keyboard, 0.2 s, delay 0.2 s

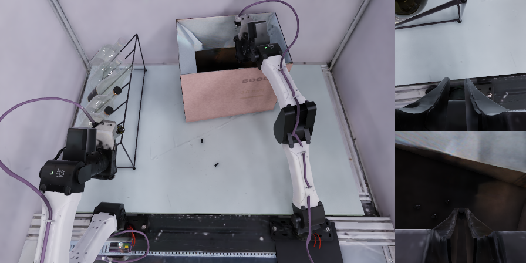R 143 776 812, -31 56 77, 93 1 37, 8. L -280 748 320, 8 83 56, 99 0 -14, 19. Camera 954, -2 86 51, 100 3 0

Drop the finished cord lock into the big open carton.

R> a1 x5
